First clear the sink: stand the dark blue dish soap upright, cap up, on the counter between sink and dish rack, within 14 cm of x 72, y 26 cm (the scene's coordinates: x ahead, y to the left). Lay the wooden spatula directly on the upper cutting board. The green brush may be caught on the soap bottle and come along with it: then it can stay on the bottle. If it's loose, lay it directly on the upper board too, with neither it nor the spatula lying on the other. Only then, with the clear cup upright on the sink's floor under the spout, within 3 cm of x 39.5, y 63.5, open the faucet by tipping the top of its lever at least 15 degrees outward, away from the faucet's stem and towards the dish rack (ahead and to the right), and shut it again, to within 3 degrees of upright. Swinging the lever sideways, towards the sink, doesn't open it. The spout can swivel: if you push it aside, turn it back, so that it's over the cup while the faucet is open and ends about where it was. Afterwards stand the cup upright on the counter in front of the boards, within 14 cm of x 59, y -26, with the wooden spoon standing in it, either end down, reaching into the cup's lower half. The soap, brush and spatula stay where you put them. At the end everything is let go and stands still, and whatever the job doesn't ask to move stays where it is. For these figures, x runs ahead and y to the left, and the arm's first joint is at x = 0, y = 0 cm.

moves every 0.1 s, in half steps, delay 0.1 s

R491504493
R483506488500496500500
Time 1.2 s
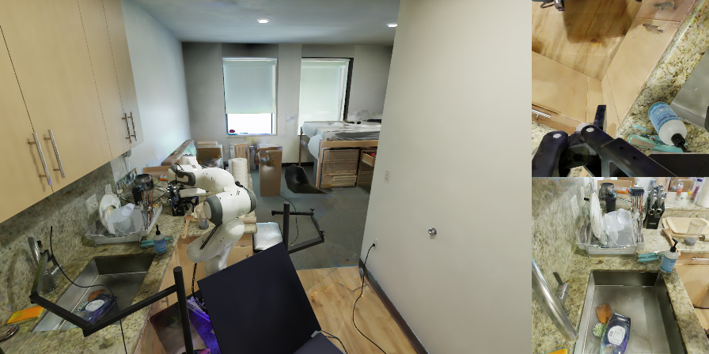C519 R378669568484599496418484445089e460606474

R457516470502492498500
R432522455502488498500
R398534434502484496500
R375544420502482496500
R360550411502480496500
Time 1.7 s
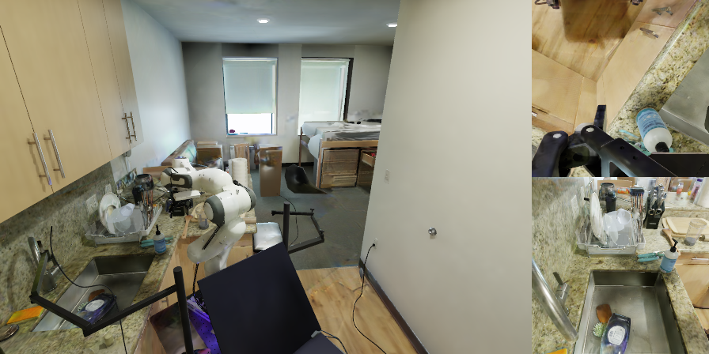C519 R368673559487599496423488437089e459605476

R352554408502478496500
R350554408502478496500
R348554408503478494500
R346552407501478494500
R342548407501478494500
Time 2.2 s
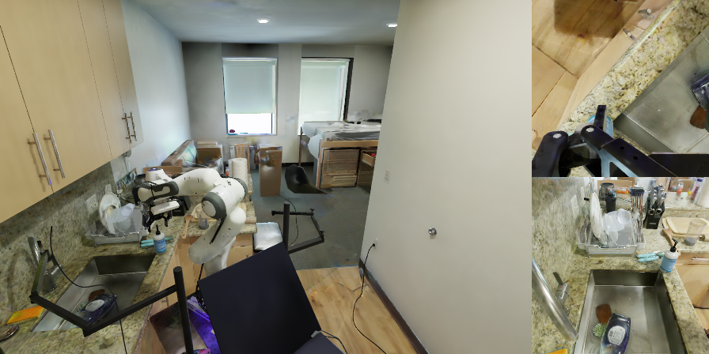C519 R345683543491600498433493426089e452600483

R338546407499478494500
R336546406499478494500
R334548406499478494500
R334548408499478494500
R339548415501478494500
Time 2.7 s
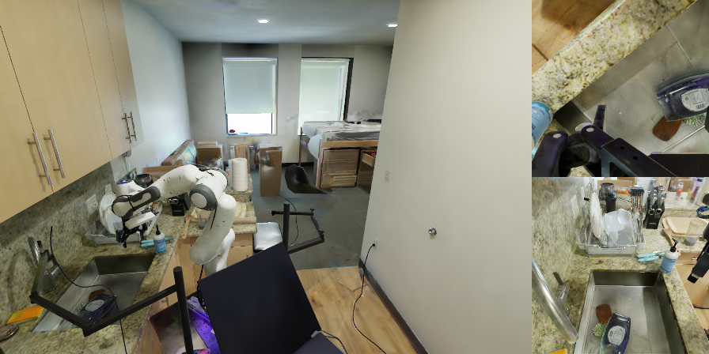C519 R320692525495600499446497416089e434595493

R345546419501478494500
R364538433501482494500
R381532443501486494500
R407522461500492496500
R428514473
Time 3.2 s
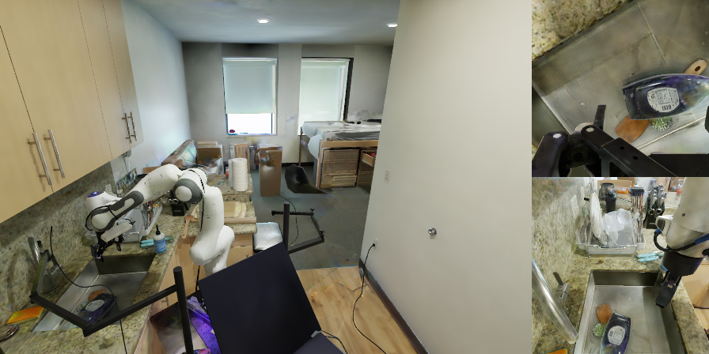C519 R298700511500600499459499409089e413596504

R453504486
R470496493
R482492498
R488490499
R494492499
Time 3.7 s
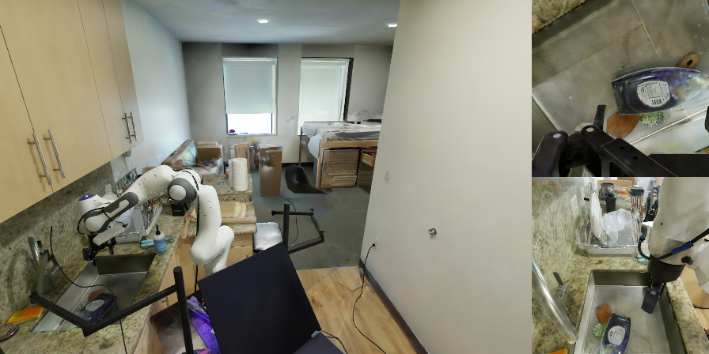C519 R291702508500600499460499408089e406598508

R498496498
hold
hold
hold
hold
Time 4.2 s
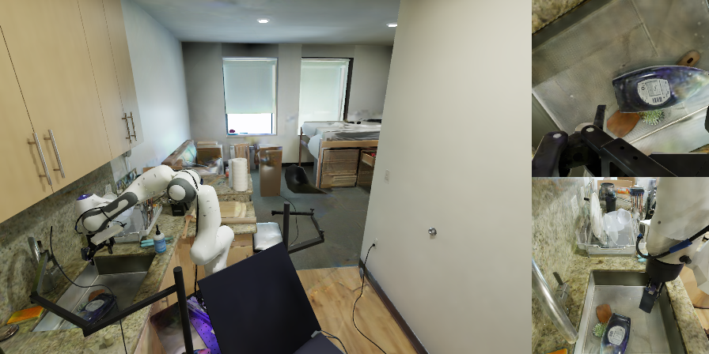C519 R291701508500600499459500409089e405598508

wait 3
R500504498500492502500
R497508494500488502500
R489524485499470506500
R484536476499456508500
R475554468497436514495
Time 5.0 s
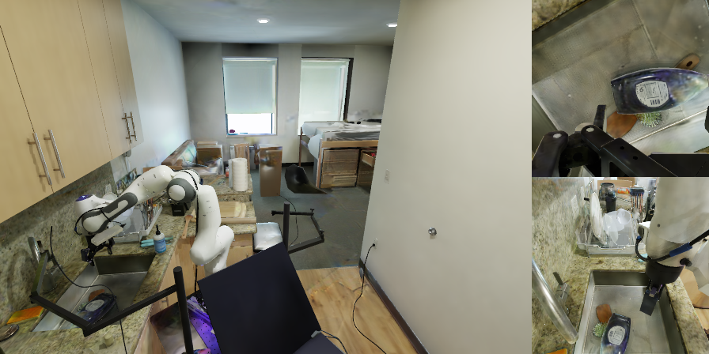C519 R290702507501600500465500406089e404599509

R469568461497424516495
R468578459496414518494
R468580457496408520500
R468578457494406520495
R468576459494404520500
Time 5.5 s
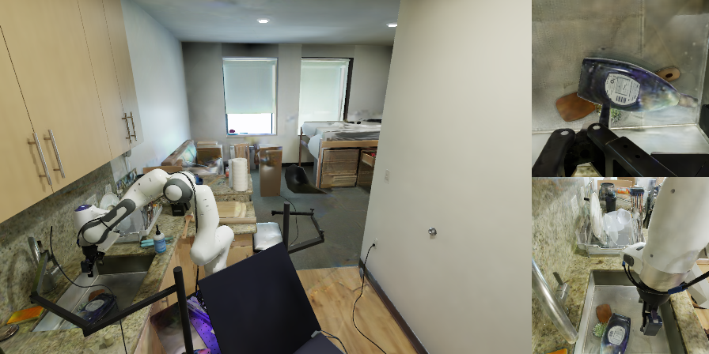C519 R285713499495600496511496401082e398601511

R467572461494404522494
R467572461496404522500
R467572463494404522500
R467570463494406522500
R462574460494406522495
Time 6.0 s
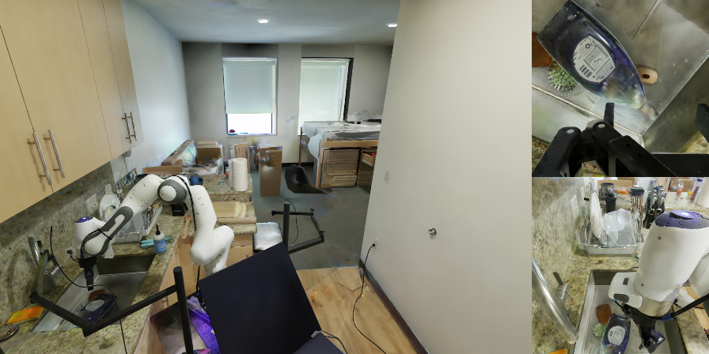C519 R280726490491599488564497423076e389606516

R456576458492406523495
R443592444492408521494
R432608435490410521500
R422620430490430517500
R415630426491450515500
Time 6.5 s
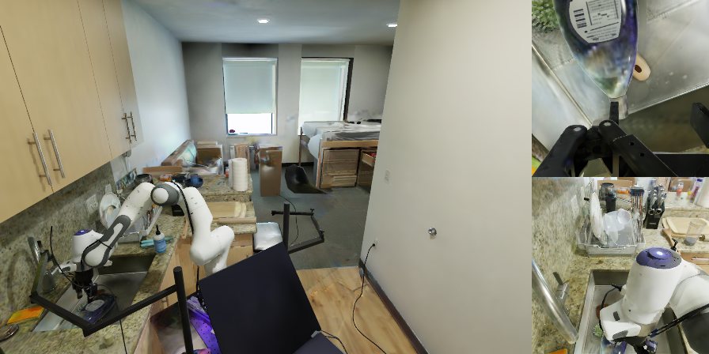C519 R275742481492598481595502469068e377617522

R418618432493470511500
R423604443495484510500
R435574460497490510500
R446548475497494510500
R459522490499496510500
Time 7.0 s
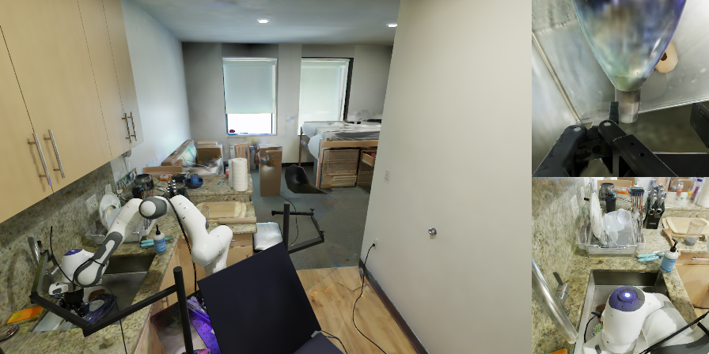C519 R266761470494597476599502483068e363634523

R468508499499496510500
R476500504501496510500
R482498504501496510500
R486498503501494508500
R488498503501494508500
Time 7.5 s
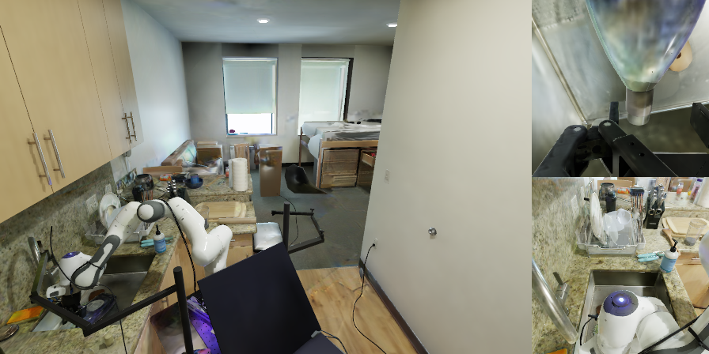C519 R263764469493597476599503483068e360638522

R490498503499496508500
R494498501
hold
hold
R506500499
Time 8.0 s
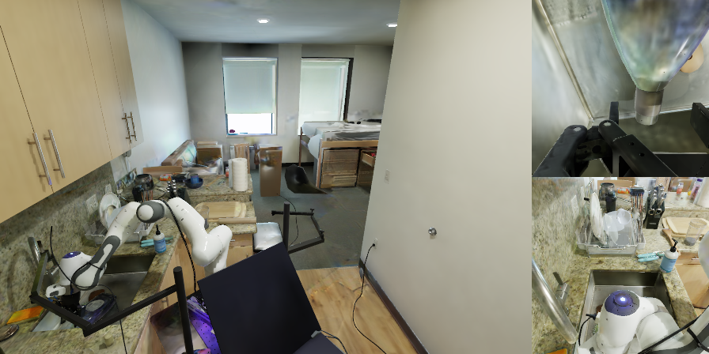C519 R261763469489596476599507485068e360638521

R508500499
R508500499
R506500499
R504498500
R504496500
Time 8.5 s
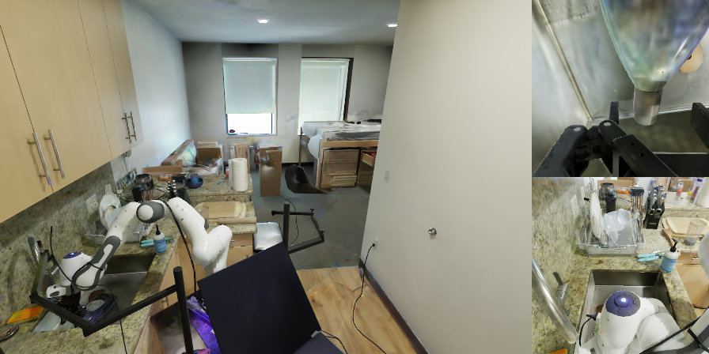C519 R261764469489596475599507486068e360638521

R502496502
R502496502
R502496502
R502496502
R502496502
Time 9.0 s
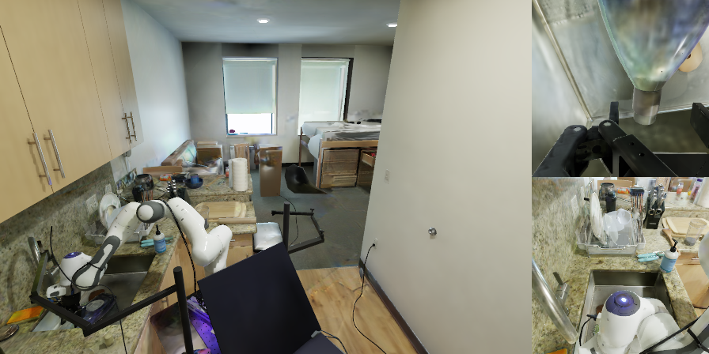C519 R261764469489596475599507485068e360638521

R502496502
R502498502
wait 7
R498512496
R495524491
R491540487500502500500
R486554481
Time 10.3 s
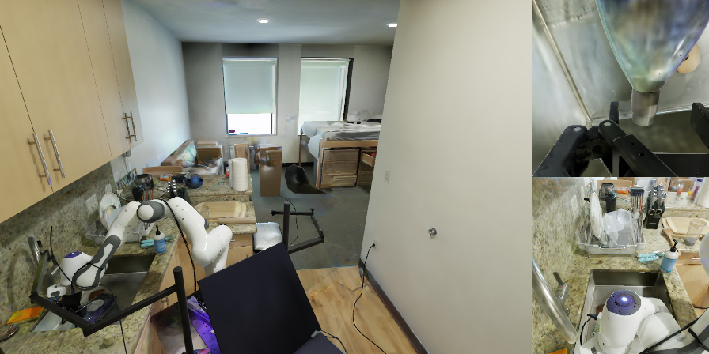C519 R262764469490596475599507485068e360638521

R482562476
R478564474
R472562475
R470560477
R468556479
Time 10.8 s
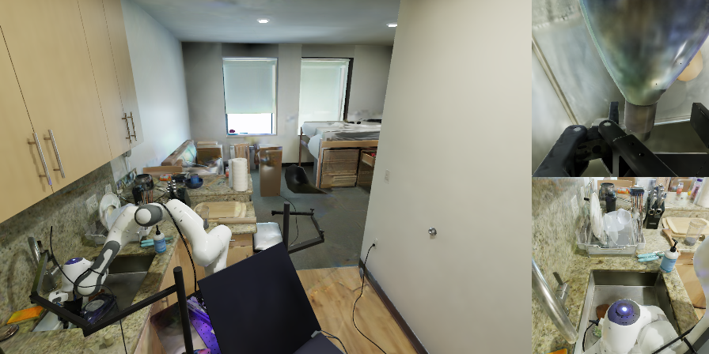C519 R263772467491596475599506485068e358642520

R470552481
R471540483
R473530487
R473524489
R475520492
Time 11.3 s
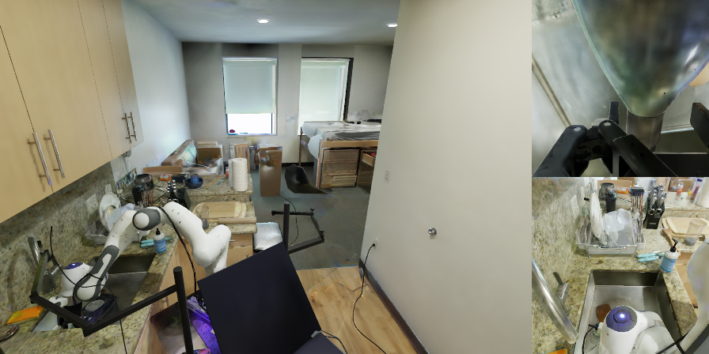C519 R262777466491596474599506485068e356646518

R479516492
R484512495
R488506499
R494500501
R498496504
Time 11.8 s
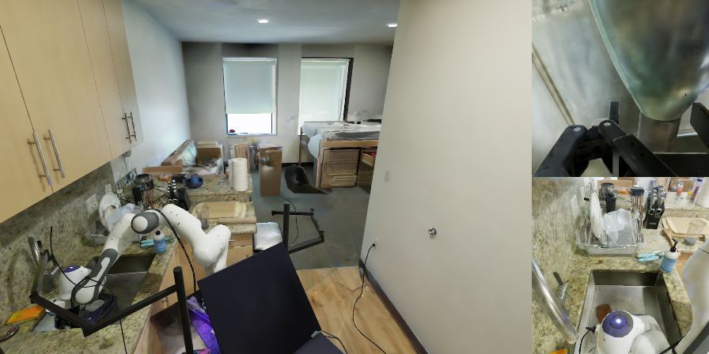C519 R259780464489596475599507485068e354650517

R502496502
R504496502
R506496501
R506498501
R506498501
R506498501
R506498501
R506498501
R506498501
R506498501
R506498501
R506496501
R506496503
R504496502
R502496502
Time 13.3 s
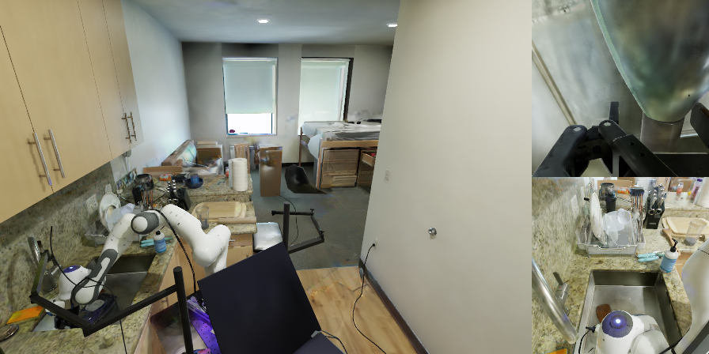C519 R259780464489596475598507484068e354650517

R502496502
hold
hold
hold
hold
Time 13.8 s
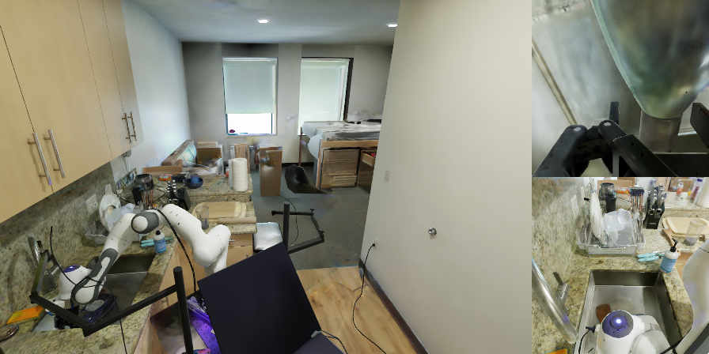C519 R259779464489596475599507484068e354650517

R500502502500502498460
R500502502500502498460
R500500502500500498460
R500500500500500500460
R500500500500500500460
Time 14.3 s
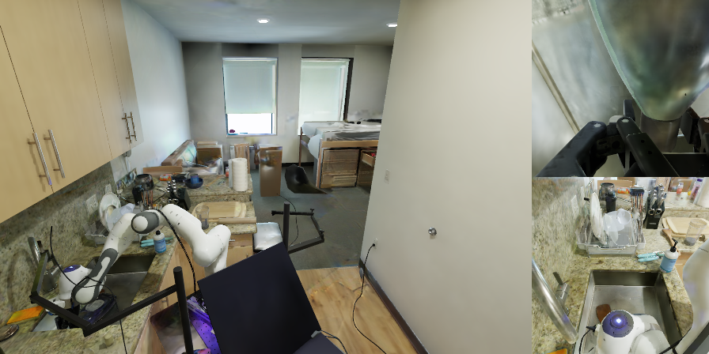C519 R259779465489596475598507484039e354650517

R500500500500500500466
R500500500500500500473
R500500500500500500475
R500500500500500500475
R500500500500500500475
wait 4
R502494504
R501488508
R504470520498502498490
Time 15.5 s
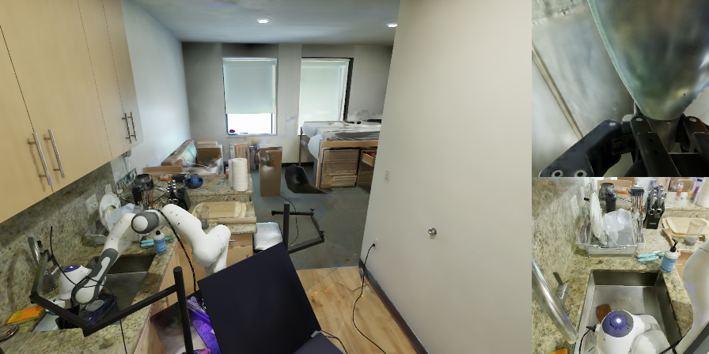C519 R259779465489596476598507484025e355649518

R505452533
R509426549494504497490
R513402557492506497490
R518386564490504497490
R522380566490502497490
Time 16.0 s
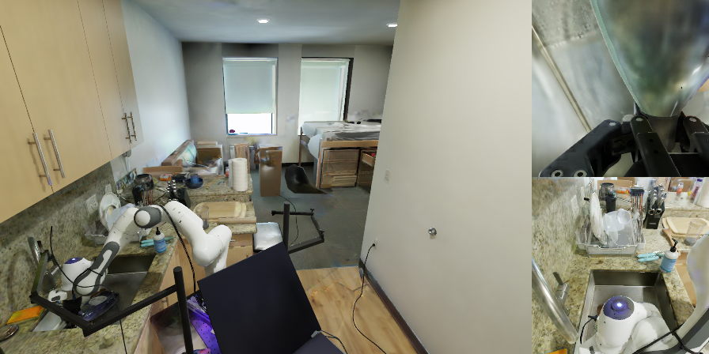C519 R259771473489596475598506479025e358644522

R526378567490502499490
R526380567488502499490
R528382569488502499490
R526382571488504499490
R520372570488514501490
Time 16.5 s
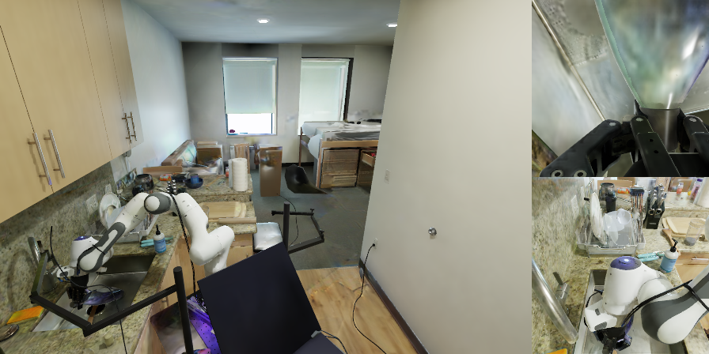C519 R261752487490595471596502474025e368631531

R512360567488526503490
R507358557487540505490
R504360547489552505490
R508376541493562505490
R508388539495570508490
